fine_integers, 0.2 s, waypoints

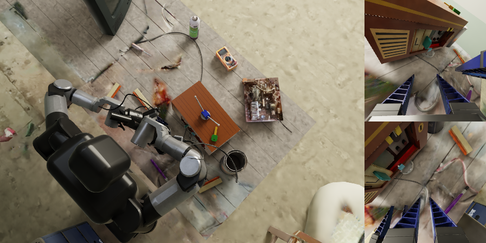R 298 -80 99, 23 -33 -92, -80 -59 1, 25. L 346 1 61, 50 -72 -48, -60 -69 40, 61. Camera 210 -256 1451, 15 16 -97, 70 -71 -1
29786,-8009,9942,25873,-13026,5301,2472,34624,122,6128,21779,-5406,10033,6122

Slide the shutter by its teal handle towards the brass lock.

35754,-7032,10740,28562,-7161,7101,1788,34615,106,6112,21825,-5427,10057,6084
